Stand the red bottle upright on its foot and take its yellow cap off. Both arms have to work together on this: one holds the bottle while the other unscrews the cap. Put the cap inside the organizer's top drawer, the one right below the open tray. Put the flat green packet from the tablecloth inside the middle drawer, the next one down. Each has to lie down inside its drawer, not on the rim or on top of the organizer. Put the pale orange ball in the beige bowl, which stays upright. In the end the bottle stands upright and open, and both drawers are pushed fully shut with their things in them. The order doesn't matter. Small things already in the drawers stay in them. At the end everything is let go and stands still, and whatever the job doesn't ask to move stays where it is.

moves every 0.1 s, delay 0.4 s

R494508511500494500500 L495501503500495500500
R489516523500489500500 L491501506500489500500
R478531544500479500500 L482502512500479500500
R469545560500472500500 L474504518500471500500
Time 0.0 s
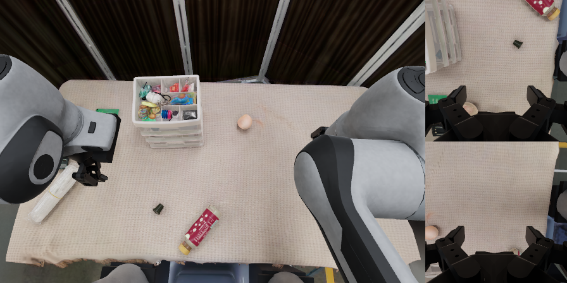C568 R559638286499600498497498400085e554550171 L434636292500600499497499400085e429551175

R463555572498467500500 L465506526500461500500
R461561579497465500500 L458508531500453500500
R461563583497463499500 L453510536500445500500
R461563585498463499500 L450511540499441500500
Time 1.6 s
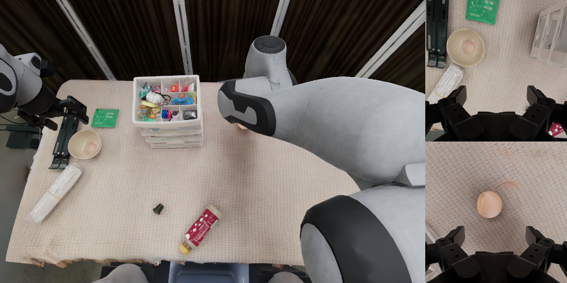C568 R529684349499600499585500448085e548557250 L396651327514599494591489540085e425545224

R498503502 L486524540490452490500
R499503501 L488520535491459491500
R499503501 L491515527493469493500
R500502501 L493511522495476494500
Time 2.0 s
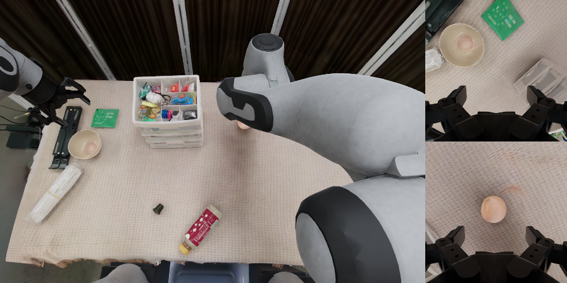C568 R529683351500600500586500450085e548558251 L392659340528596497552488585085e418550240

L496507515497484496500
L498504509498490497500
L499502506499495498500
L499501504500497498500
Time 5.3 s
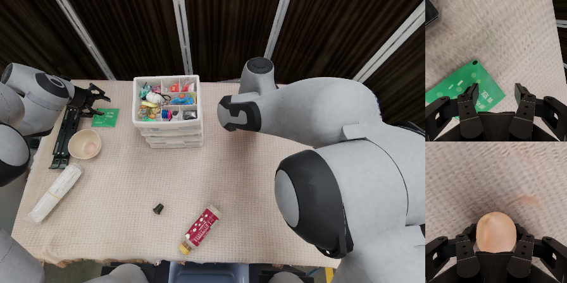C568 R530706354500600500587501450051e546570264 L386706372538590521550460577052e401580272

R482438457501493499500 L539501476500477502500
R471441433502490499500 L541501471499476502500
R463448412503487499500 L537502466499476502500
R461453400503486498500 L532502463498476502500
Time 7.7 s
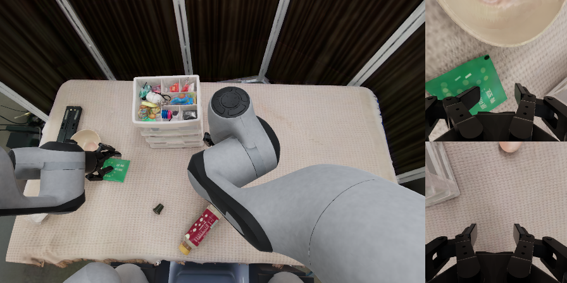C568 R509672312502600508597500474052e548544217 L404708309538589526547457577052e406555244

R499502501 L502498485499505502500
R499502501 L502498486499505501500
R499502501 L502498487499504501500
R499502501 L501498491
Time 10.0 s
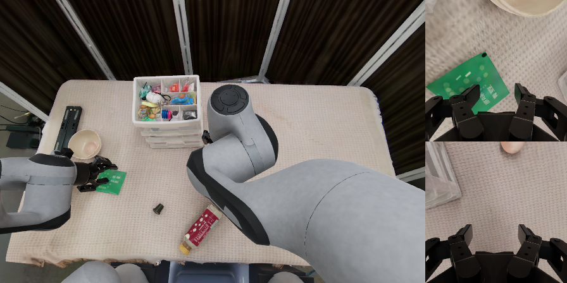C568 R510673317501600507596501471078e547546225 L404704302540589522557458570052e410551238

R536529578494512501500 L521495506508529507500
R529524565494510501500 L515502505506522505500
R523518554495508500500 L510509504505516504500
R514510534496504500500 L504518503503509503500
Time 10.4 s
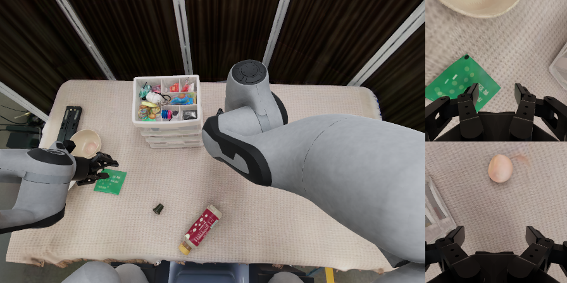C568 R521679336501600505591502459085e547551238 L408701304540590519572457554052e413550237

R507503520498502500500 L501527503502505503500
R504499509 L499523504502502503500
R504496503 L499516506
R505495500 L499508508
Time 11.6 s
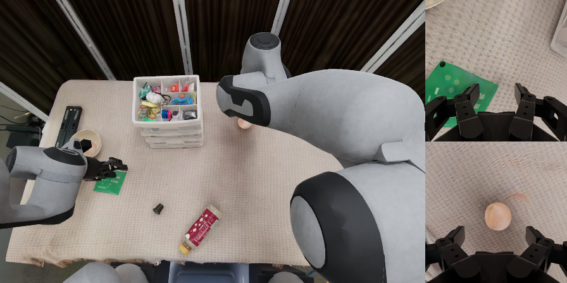C568 R529686355500600500587500450085e548561255 L410707302541590516583456535052e409552240

R500498499 L470495439501495501500
R500499499 L471494441501495501500
R500499499 L471494441501495501500
L471494440501496501500
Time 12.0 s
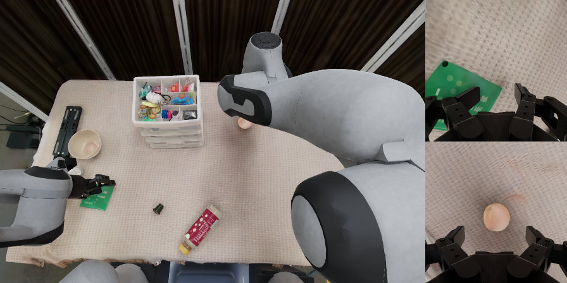C568 R530686355500600500587500450085e548561255 L398709283539591517582458540052e408550235

L471495440501496500500
L471495441501496500500
L471495441501496501500
L474495449501497501500
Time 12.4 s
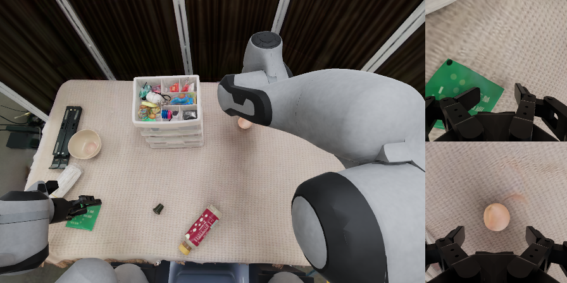C568 R530686355500600500587500450085e548561255 L390709268538591519580458543052e407549229

L478495457
L487495473
L494496487
L498485497
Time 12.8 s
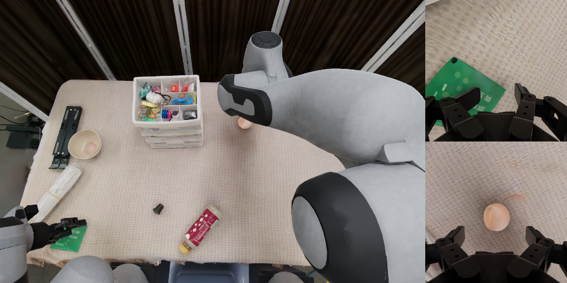C568 R530686355500600500587500450085e548561255 L380709251537591520578458547052e405548223

L499474500
L490466492502495499500
L481462483504490497500
L472463472506485495500
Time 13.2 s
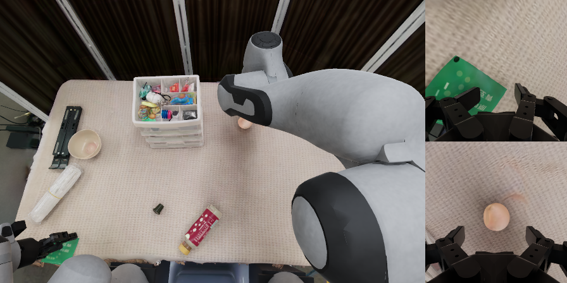C568 R530686355500600500587500450085e548561255 L377708244537590521578457546052e406547219

L465467466507483493500
L462478461511481490500
L462489459513479487500
L464501458516480485500
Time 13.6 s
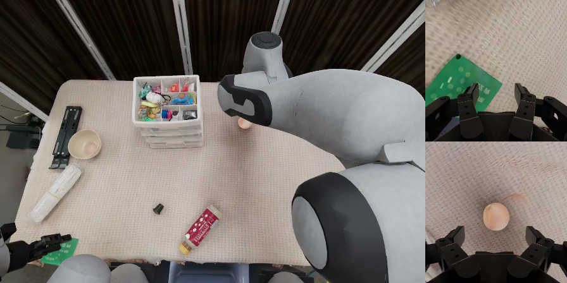C568 R530686355500600500587500450085e548561255 L373700239539588527572452550052e409546215

L465511458517481485500
L469515467515484487500
L472516476512487490500
L478513489508493493500
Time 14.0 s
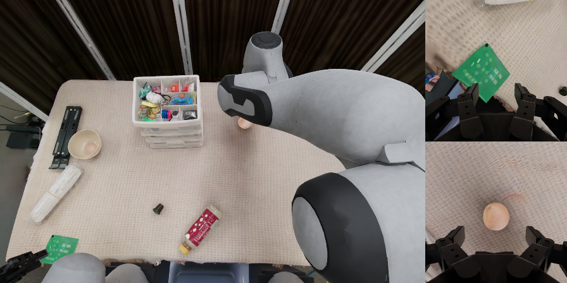C568 R530686355500600500587500450085e548561255 L365695228542580543557440557052e406547209

L483508499505496497500
L486503504503498499500
L489500506503498501500
L490498506502498501500
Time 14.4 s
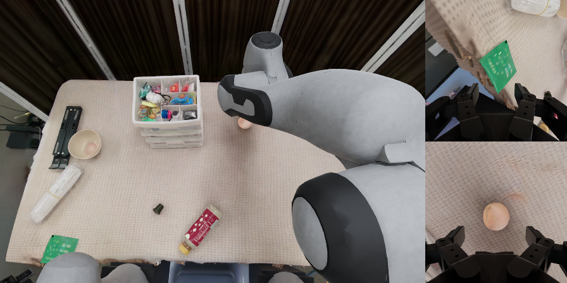C568 R530686354500600500587500450085e548561255 L359698218544569557540428556052e393552206

L491498505502498502500
L493499504
L496500502
hold
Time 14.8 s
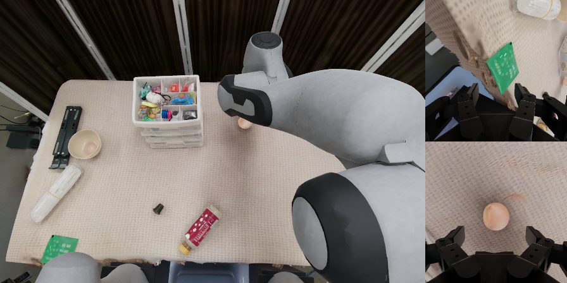C568 R530686354500600500587500450085e548561255 L357699218544567559539426555052e388555205

hold
hold
hold
hold
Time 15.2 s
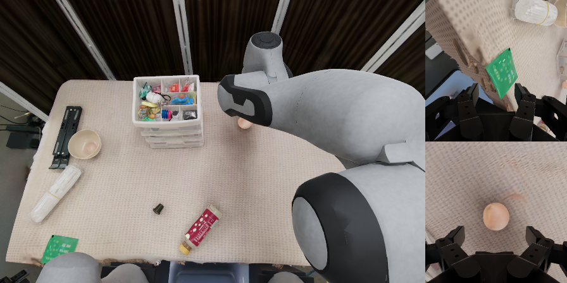C568 R530686354500600500587500450085e548561255 L356699219543567560539426555052e388555206

hold
hold
R499503500500494500500 L502503499504501497500
R500506500500488500500 L504507497508501494500
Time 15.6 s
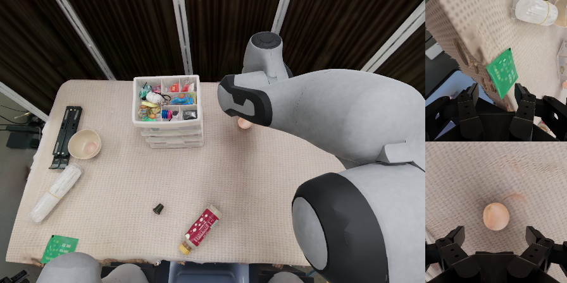C568 R530686354500600500587500451085e548561255 L356699219543567560539426554052e387556206

R500511500500478500500 L508515493515501489500
R500516501500470500500 L511523489520501485500
R501522502500459500500 L512528486524500483500
R502528504500450499500 L511532485525500482500
R503532505500445499500 L508530488521501485500
R503534506500442499500 L504525492517501488500
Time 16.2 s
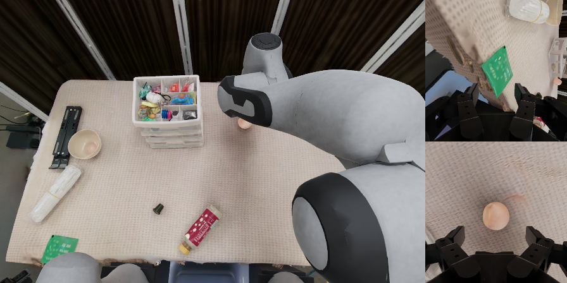C568 R530687354499600500594501466085e549561256 L359699219549556566533417545052e380561204

R503531507500447499500 L501517497511502492500
R502528508500452499500 L498508500507502495500
R501523508501462500500 L501502507504502498500
R501520509501469500500 L505499513
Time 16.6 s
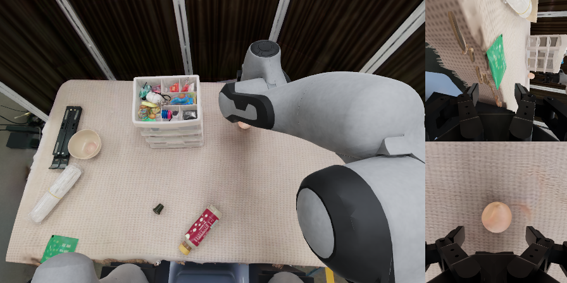C568 R530693353499600499598501517085e551563258 L363707214556533576519405527052e366575198

R501524509501480500500 L510499518
R501528509501488499500 L515500521
R500525509500494499500 L518501523
R500519509500497499500 L519502524
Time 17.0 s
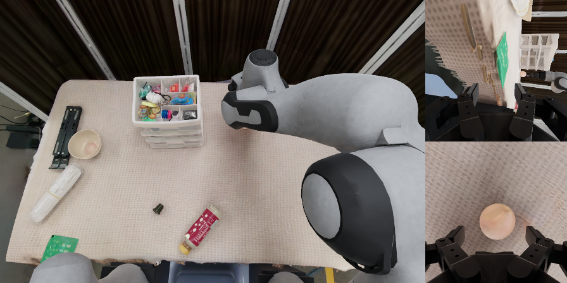C568 R530700353500600499582501557085e553566262 L363710215558526577515404521052e361583196

R500512510500498500464 L518504523
R500507511501499499464 L517504522497500502500
R501505511501499499468 L515504520497500502500
R501505510501499499478 L514503518497500503500
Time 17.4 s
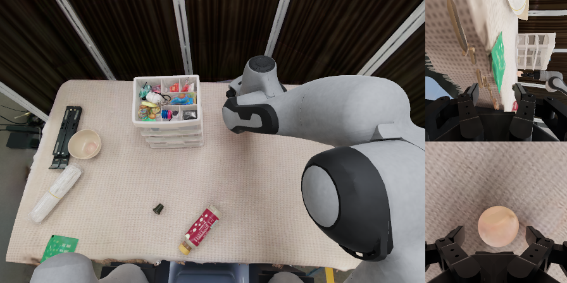C568 R530705352500600499577501564085e554569264 L366710220559523578514403518052e361583197

R501505508500500500488 L510501513497500503500
R500505505 L507500508497500503500
R500490503 L504499505497500503460
R500474501 L503499504497500503460
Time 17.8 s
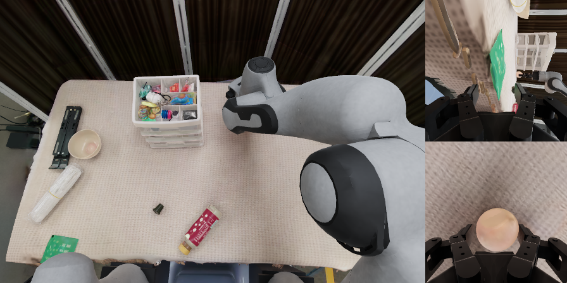C568 R530706354500600500576500565051e555570265 L371711226559522578513403518052e361583199

R498456494500504499500 L503499504497500503460
R497442486500506499500 L503499504497500502461
R489442466500517499500 L503498504497499502470
R482446447500526500500 L502497502498499501479
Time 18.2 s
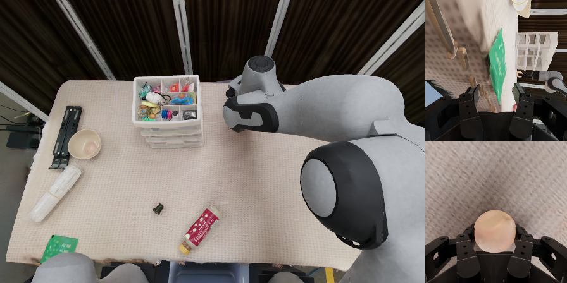C568 R530705356499600500576501565049e555570265 L371712226559522578513403518039e361582200

R474453424501536500500 L500488500498499501488
R470457410501542500500 L499479499499499500492
R467458403503546500500 L499468501499500500492
R468457402505548501500 L499461502498500500492
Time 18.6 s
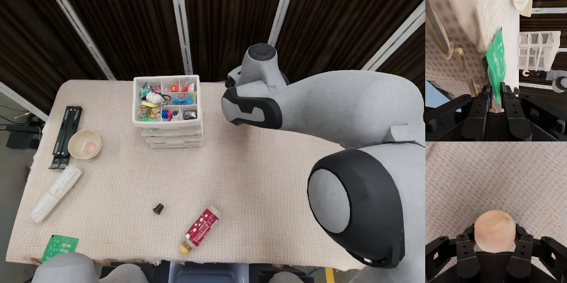C568 R526691354499600503586499552049e553563257 L372711227558526577516403520008e363579200

R474459410505544501500 L500452510494502502492
R481462419505540501500 L501446517491504505492
R489470435504532501500 L503442527486507508492
R495477449504526501500 L504440534481509512492
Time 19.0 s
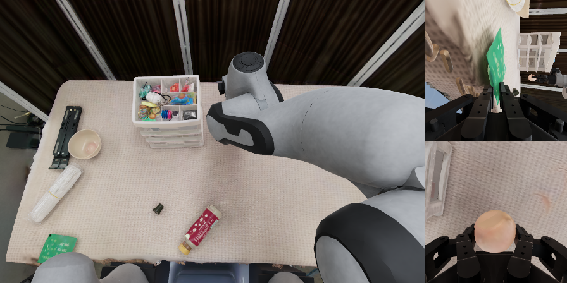C568 R515683335501600503599499517049e550553243 L372706228557528578518404521008e368573201

R501485464502517501500 L505447532482508511492
R504491475501511501500 L507454526485507510492
R505495482500507501500 L507470514490504506492
R504497485500505502500 L507485503494503503492
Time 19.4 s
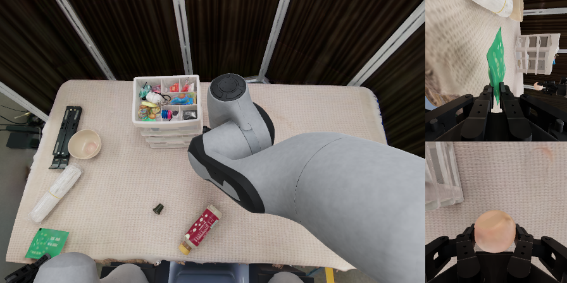C568 R508674318503600507599499484049e547546227 L370692235557539573525408530008e382560205

R503497486500504502500 L505495496496502500492
R503497487500503502500 L504501494497502498492
R503496489 L502502495498502498492
R502496492 L501501495498502498492
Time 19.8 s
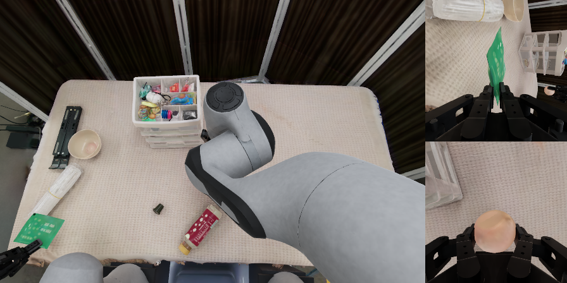C568 R508673315503600508597499477049e547545221 L371680243555552565536415538008e402548209

R501497496 L499500496499502498492
R501499499 L498500497
R500500501 L497500498
R500502502 L497499499
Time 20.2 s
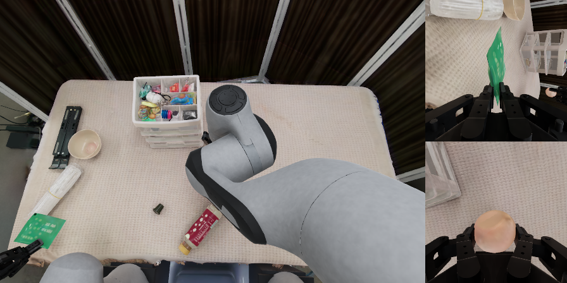C568 R508672312502600508597500474049e547545218 L372681242555553564536415540008e404547209

R499502502 L498499500
R499502502
R498502502
R498502502 L501498501
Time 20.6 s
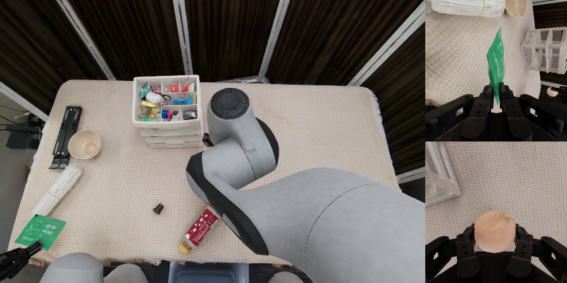C568 R509672312502600509597500474049e547544217 L372681242556554563536416540008e404547209

R498502502 L501498501
R498502502
R499502502
R499501502
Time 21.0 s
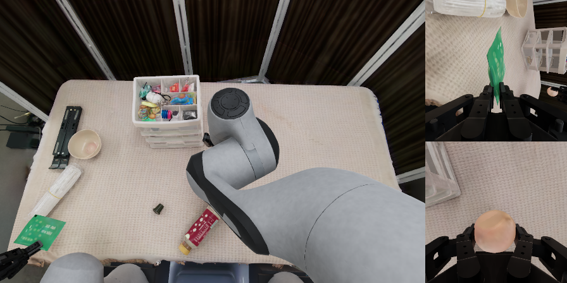C568 R509672312502600509597500474049e547544217 L372681242557553563535415540008e403547209

R499501502
R499500502
hold
hold
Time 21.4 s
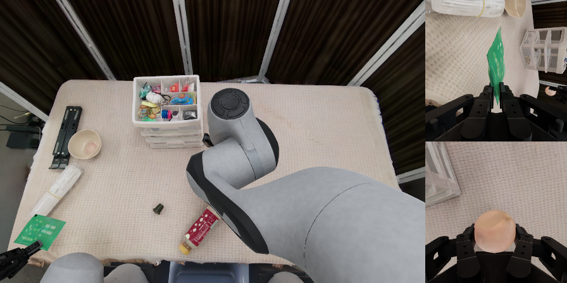C568 R509672311502600508597500475049e547544217 L372681242557553563535415539008e403548209

hold
hold
hold
R486494497501496499500
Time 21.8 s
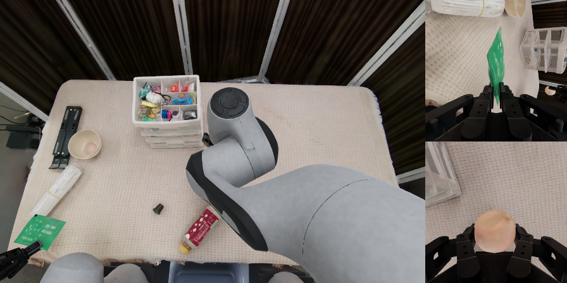C568 R508672312502600508597500475049e547544218 L372681242557553563535415539008e403548209

R471488494503491499500
R445479489505484499500
R426472485508478499500
R413471484510473499500
R409473486512470500500
R409481491513469502500
R409490496513468504500
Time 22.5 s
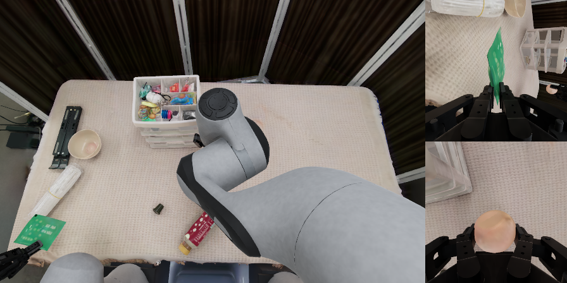C568 R496669311499599512599502486049e545544217 L372681242557553563535415539008e403548209

R407499500513467505500
R405505503512467506500
R402512507512468506500
R400517511511470506500
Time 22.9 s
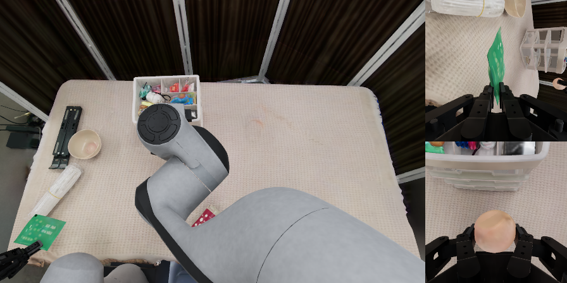C568 R464660307490596524598505522049e541546219 L372681242557553563535415539008e403548209

R400524516510472506500
R400530521509475506500
R402537527508479506500
R403541532508481506500
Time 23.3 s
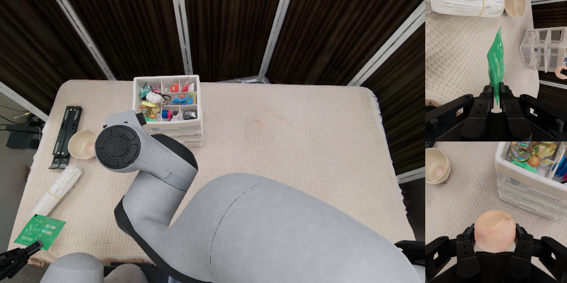C568 R440661307477592531587505550049e535550229 L372681242557553563535415539008e403548209

R405543535508482505500
R406543536509482505500
R419535533508485505500
R432527530508488505500
